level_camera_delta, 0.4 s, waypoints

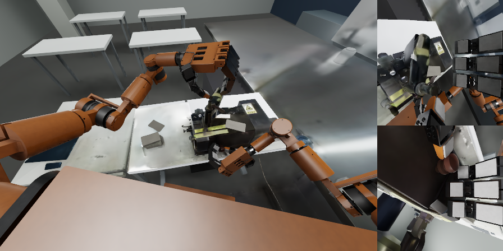R 177 690 344, -16 27 95, 97 24 10, 22, tips -133 -57 128, -136 -96 128, -96 -108 120, -75 -133 107. L 95 346 441, 10 99 4, 88 -11 46, 49, tips -133 60 129, -143 115 128, -118 142 127, -94 167 116. Base. Head 12 51. Camera 739, -2 79 61, 100 2 0

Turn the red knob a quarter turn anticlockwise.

R500498500502499497525t500504503i489491503m474476509r476476509 L500500500500500500499t500500500i501500500m501499500r500500500 E499500
